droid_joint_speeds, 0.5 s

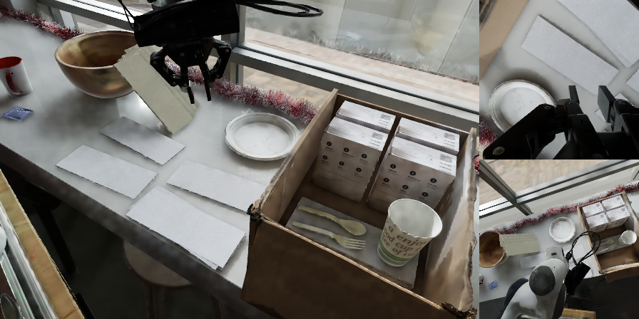R joints 2 -17 -18 -148 -10 140 -63, 440 -123 291, 12 -5 -99, -82 56 -13, 27. Camera 134 -542 603, 52 53 -68, 73 -69 2

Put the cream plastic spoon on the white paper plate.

[0.02, 0.35, -0.20, 0.36, 0.26, -0.09, -0.85, 0.68]
